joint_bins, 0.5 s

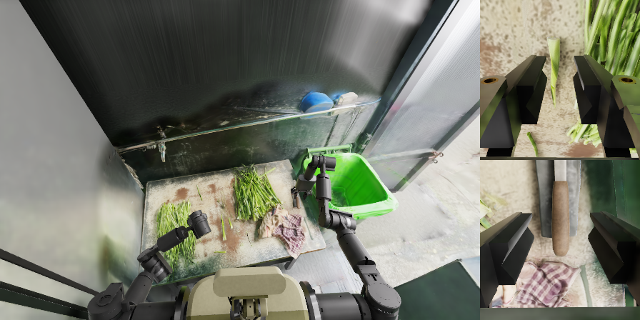R joints -27 88 106 -39 -14 100 -6, 597 -367 88, 0 0 -100, -9 -100 0, 44. L joints 38 91 -30 -88 -28 111 99, 465 226 47, 29 11 -95, -32 95 1, 22. Camera -60 30 1245, 64 -4 -77, -5 -100 1

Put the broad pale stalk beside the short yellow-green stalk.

128 128 128 128 128 128 128 149 137 132 129 144 142 113 129 79
